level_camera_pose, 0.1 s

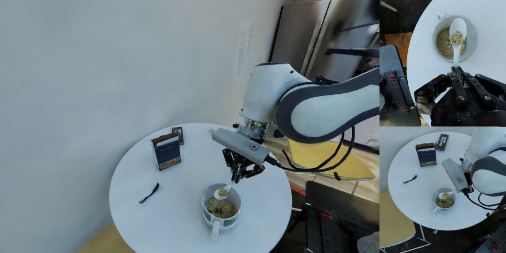R 136 409 327, -15 98 -14, -70 0 71, 10. Camera 532, -2 53 84, 100 3 0
R534602332485598486430500571010

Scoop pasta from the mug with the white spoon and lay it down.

R534602333485598486430500572000
